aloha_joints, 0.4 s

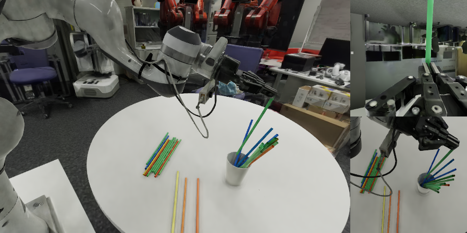R joints 61 54 -87 -122 -35 167 99, 639 -281 373, 33 -89 -32, 94 35 0, 6. Camera 132 -418 545, 61 62 -49, 72 -69 2
[1.065, 0.939, -1.526, -2.138, -0.604, 2.908, 1.732, 0.07]

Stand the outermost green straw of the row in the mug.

[1.043, 1.012, -1.497, -2.179, -0.607, 2.967, 1.803, 0.00]
